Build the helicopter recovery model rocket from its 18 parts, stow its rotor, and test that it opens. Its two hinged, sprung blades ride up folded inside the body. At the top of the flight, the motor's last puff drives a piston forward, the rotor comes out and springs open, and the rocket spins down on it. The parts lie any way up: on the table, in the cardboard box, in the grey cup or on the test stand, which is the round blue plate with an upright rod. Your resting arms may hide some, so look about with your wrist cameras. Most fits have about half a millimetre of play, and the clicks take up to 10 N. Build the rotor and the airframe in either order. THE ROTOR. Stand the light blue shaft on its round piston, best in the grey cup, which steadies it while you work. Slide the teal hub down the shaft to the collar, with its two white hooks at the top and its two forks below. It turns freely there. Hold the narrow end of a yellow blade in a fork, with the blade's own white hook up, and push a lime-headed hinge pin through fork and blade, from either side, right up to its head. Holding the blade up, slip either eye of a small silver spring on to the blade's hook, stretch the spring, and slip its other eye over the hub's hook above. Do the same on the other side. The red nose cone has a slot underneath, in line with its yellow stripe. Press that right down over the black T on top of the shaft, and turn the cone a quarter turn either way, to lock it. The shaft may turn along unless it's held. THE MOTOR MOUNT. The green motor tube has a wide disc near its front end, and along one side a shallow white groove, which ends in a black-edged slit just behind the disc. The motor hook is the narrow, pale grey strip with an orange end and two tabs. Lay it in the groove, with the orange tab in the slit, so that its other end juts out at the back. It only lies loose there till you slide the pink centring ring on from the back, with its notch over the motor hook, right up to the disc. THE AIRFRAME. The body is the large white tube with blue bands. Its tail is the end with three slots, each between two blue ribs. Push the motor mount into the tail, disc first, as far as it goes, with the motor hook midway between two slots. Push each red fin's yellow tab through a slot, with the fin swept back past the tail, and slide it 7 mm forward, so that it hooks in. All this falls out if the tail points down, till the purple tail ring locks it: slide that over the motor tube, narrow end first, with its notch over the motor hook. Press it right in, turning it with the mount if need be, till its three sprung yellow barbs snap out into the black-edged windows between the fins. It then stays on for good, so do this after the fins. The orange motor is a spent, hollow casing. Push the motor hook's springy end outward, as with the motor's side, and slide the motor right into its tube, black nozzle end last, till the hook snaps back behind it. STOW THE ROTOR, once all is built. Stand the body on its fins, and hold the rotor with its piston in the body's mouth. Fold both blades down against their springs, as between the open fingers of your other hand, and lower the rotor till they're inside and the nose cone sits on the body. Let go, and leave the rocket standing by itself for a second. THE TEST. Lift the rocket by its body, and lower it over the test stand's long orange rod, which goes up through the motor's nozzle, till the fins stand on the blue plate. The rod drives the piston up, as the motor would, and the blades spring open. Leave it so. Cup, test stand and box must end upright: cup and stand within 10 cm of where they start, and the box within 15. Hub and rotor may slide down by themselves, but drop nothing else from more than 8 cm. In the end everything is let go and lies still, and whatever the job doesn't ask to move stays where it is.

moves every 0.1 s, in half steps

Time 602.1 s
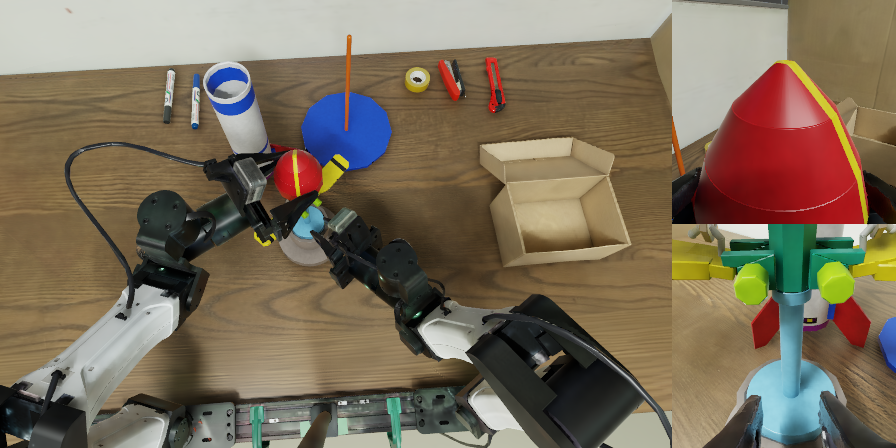C570 R490674315430524568569497572026 L486638322585499553553498415067

L500500500500500500460
L500500500500500502460
hold
hold
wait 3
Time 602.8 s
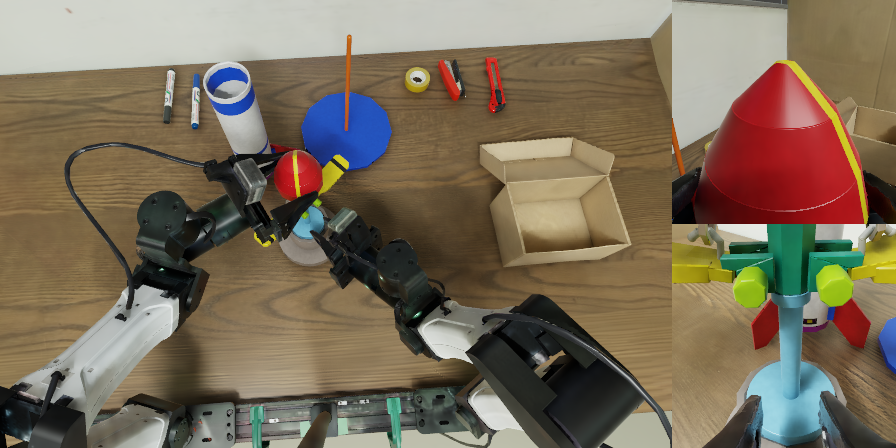C570 R490673315430524568569497572026 L486638321585499552552498415067

hold
hold
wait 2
R511496491500500500510
R521494481500500500510 L500500500
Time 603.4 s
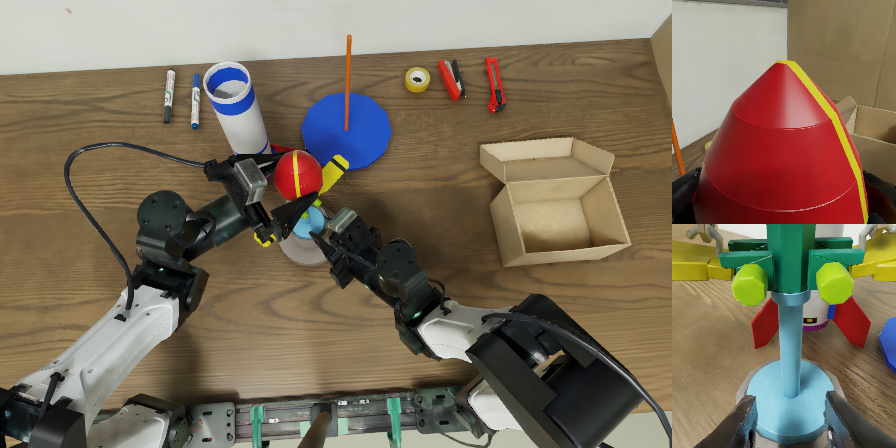C570 R490673315430524568569497572033 L486638321585499552552498415067

R542474466500498502540 L500476500506500498490
R561464449500498502537 L500454502510500497490
R558420457508494506540 L500420500510500497490
R544388468513490511526 L498388498512500497490
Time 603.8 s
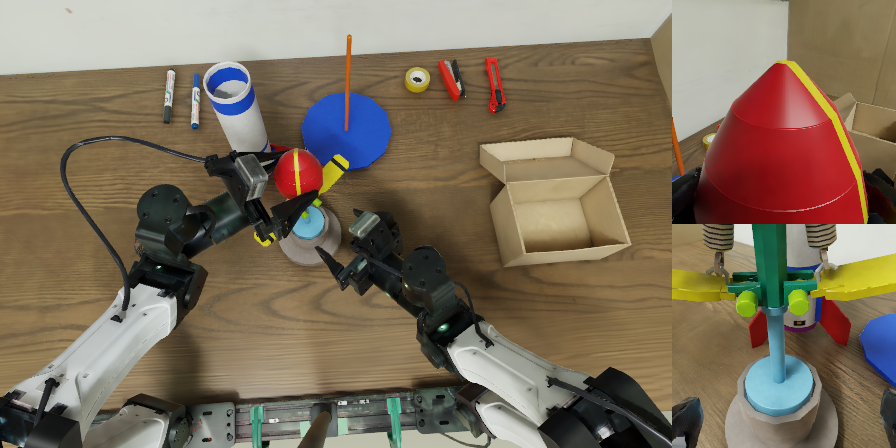C570 R498665310431523569570498571089 L486637322585503552553494415067

R535366474517486515514 L486344507518498495490
R515396483515486513500 L486354507524500493490
R513388481515484515500 L475338515526498493490
R504402504505482512500 L471352527516498497490
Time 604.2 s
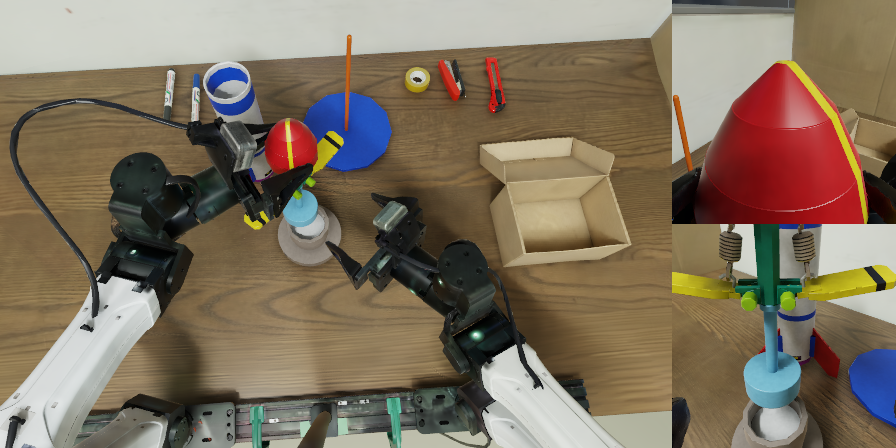C570 R503648309428514568568497573096 L484622325584504554554494416067

R494382530505482518500 L468344538514496497490
R481374551509480518500 L464328532520496495490
R479392559505478516500 L463334524516496497490
R478396567507480514500 L459336516514496497490
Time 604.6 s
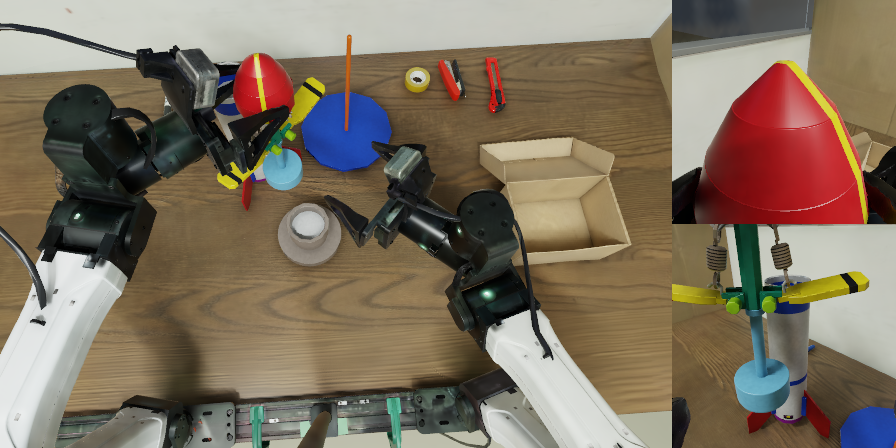C570 R502627321423503564564497577096 L478600332581504558559494419067

R478396571507480512500 L457330510518496497490
R457404566504482508500 L455342524518496497490
R435410561502486506500 L456358540516496499490
R428428544498490504500 L461394550514498499490
